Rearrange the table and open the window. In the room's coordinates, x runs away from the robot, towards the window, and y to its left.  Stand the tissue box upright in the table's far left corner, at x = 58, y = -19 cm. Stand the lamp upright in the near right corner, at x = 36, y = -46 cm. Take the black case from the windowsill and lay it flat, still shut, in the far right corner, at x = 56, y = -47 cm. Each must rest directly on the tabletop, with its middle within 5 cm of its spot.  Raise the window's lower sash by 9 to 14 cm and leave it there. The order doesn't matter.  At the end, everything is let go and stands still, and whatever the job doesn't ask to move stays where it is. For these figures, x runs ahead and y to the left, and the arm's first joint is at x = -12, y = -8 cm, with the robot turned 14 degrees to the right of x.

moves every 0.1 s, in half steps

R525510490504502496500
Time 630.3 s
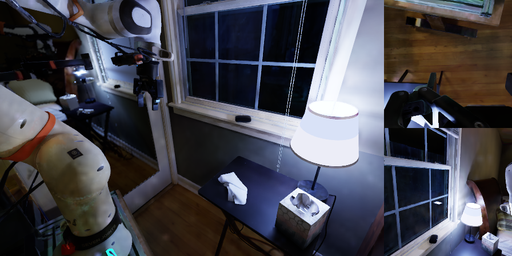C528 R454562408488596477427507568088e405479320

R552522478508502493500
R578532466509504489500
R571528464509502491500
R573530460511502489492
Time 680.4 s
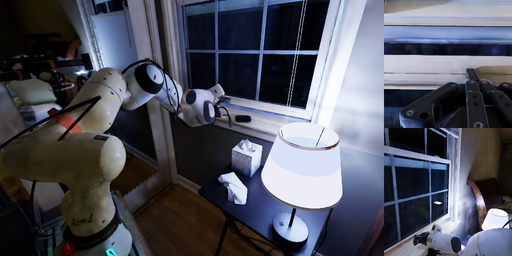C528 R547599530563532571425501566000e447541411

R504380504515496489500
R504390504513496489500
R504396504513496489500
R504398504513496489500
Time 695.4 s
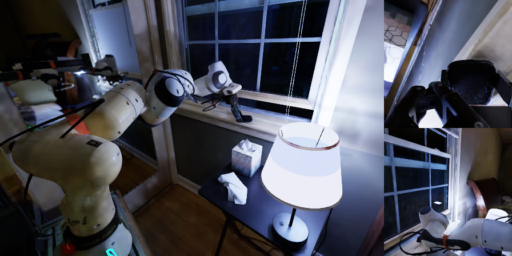C528 R561620498542590489525501597063e466553405

R489458487
R491460491
R495464492
R499468492
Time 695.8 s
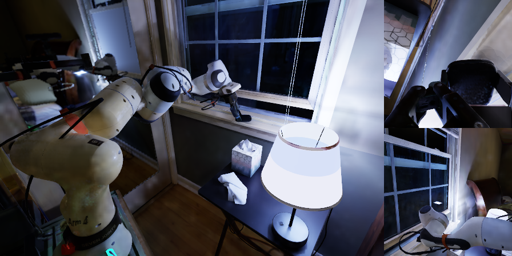C528 R560618497541590488525501597063e463550407

R500468494
R499474490
R501490482
R504508476
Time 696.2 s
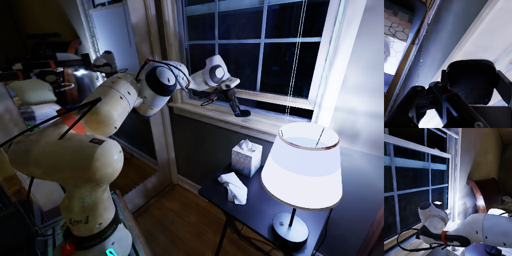C528 R559612499542590491523499597063e461546407

R508520475
R509522483
R506514494
R502504502
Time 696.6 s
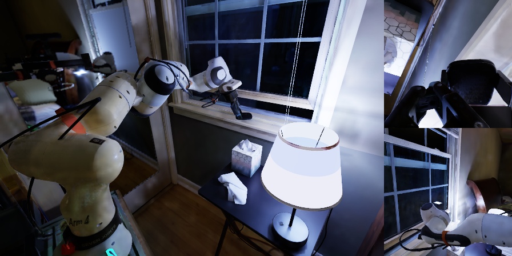C528 R560615495540591488525501597063e460544407

R501500508
R501500508
R501500508
R502500506
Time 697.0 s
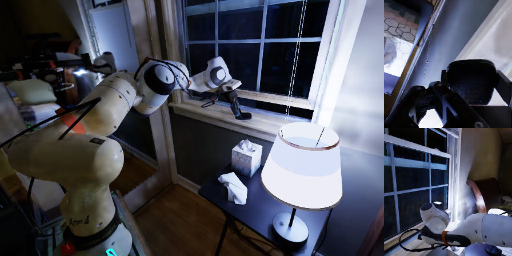C528 R560614496540591489524501597063e460544407

R502500506
R504502504
R504502502
R504504500
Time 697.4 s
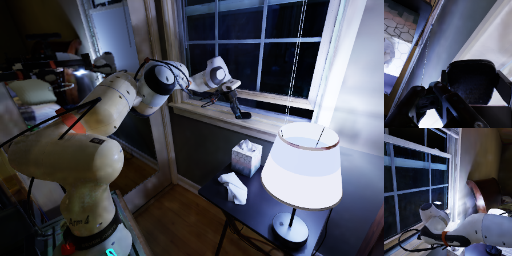C528 R559614496541591489524501597063e460545407

R506502498
R504500498
hold
hold
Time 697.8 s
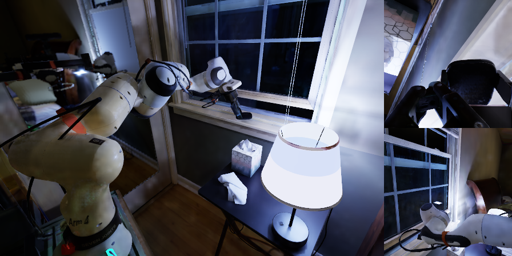C528 R560615496541590489524501597063e461546407

hold
R496500498
R496500498
R496502496
R490492469500502502490
R483484441500504502490
R477474415500506502490
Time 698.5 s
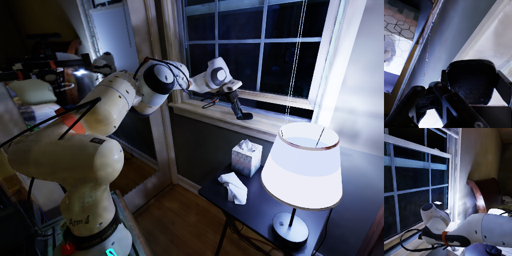C528 R561614494542590488526500597063e458543408

R472474424
R473478412500506504490
R483488403500508506490
R494494390500510504490
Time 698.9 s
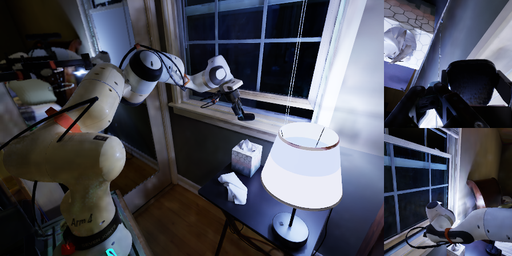C528 R561611484542590485532501595063e451533408

R510502389502512504490
R520508392502512504490
R526512400502514504490
R515508429504508504490
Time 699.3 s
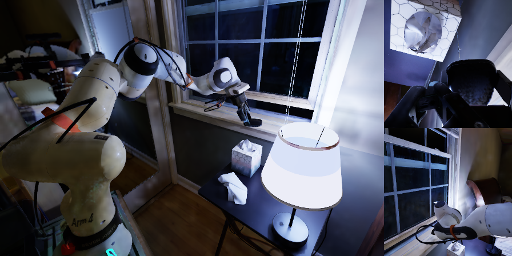C528 R566613469540590481540502592063e449528407

R519508434504510504490
R525508434506510502490
R536510425506514502490
R527506440506510502490e517472483
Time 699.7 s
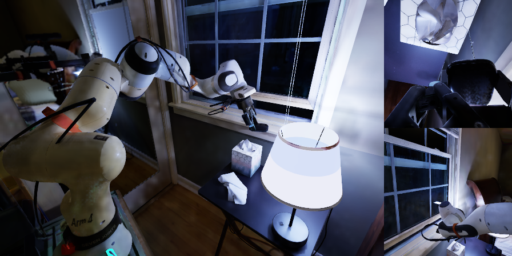C528 R570615461538590478545502589063e451527406

R531506437506512502490e521474482
R533508437506514502490
R537512429506516502490
R526510448506510502490
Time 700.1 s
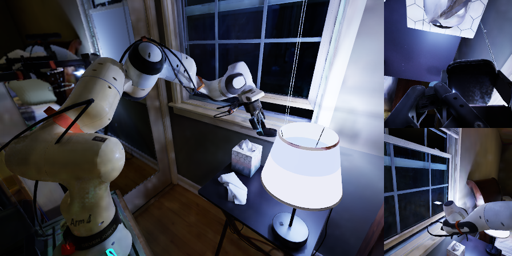C528 R578617449536590475553502585063e455527405

R528514446506512502490
R530516444506512500490
R537522433506516500490
R528520450506510500490
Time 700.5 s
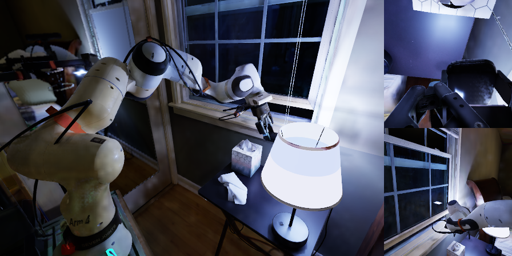C528 R583618440533590472560502580063e459528403

R534528449506512500490
R536534447506514500490
R544542440504516500490
R537534457504510498490
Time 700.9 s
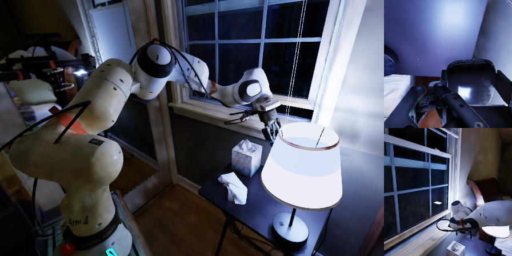C528 R588622430531590470566503575063e463530402

R539540459504506498490
R541546461504504498490
R547554454
R540544467
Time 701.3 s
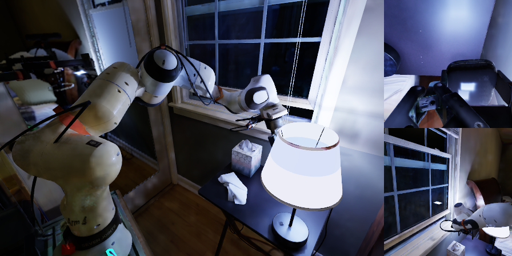C528 R593627424529590469569503572063e467533401

R541550465
R540556467506498498490
R543564463
R536550473
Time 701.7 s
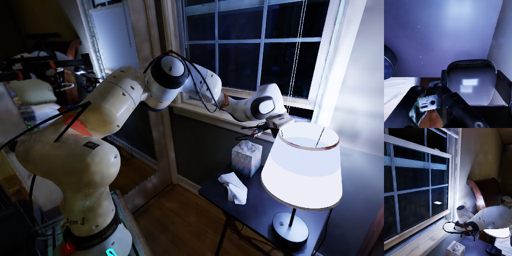C528 R598636416529590468571502570063e472538399

R538554469504496500490
R540558469
R543566465504496500490
R538552473504496498490
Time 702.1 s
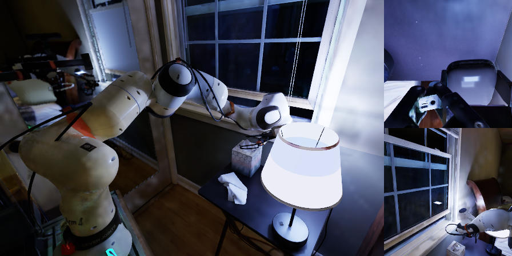C528 R602645409528591468572502569063e477543396

R538560473504496498490
R536564477504494498490e540542471
R537566479504494498490
R531550484502494498490
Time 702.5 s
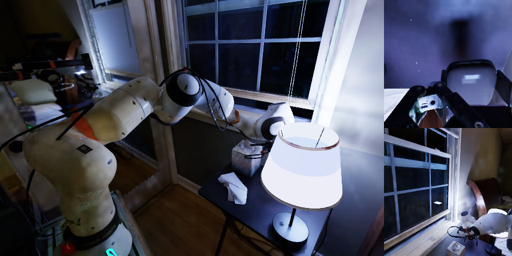C528 R606654405527591469573502569063e482549393

R527544490500494496490
R520540498500494496490
R514538505500494496490
R512536505502496496490
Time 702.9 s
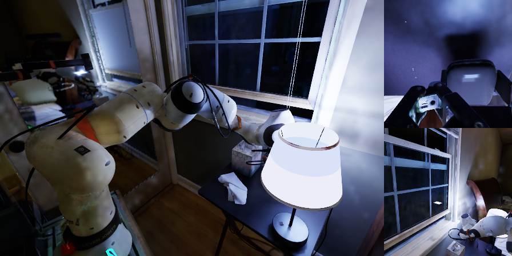C528 R607660404527591469572502569063e484554391

R514530503502496496490
R514522501502496496490
R514518501
R514518501
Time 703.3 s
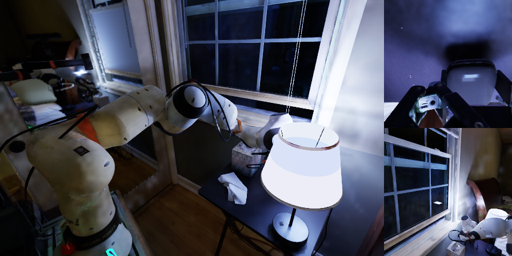C528 R607664403527591469572502569063e485557391

R512518503
R512520503
R512516501
R512510501
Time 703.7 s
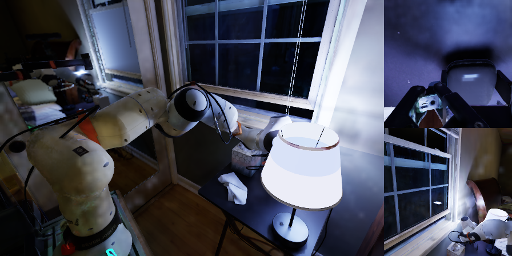C528 R608667404527591469572502569063e486559390

R512504501
R510500503
R510500503
R508500499
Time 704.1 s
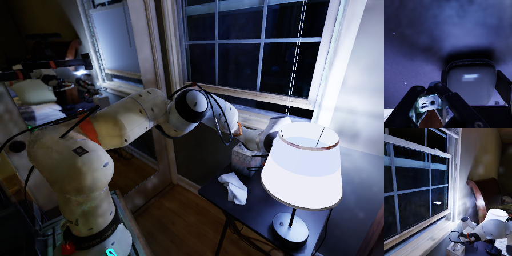C528 R609667404529591470571501570063e486560389

R504500498
hold
hold
R498496500
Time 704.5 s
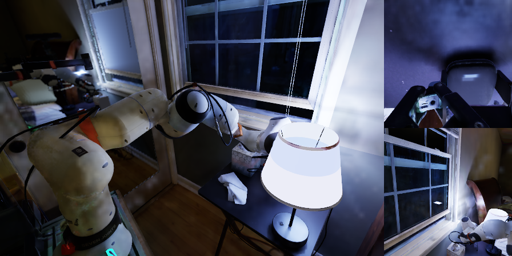C528 R609667404530591470571500571063e486560389

R498496500
R498496500
R498496500
R498496500
R496496500
R496496500
R496498500
R496500498
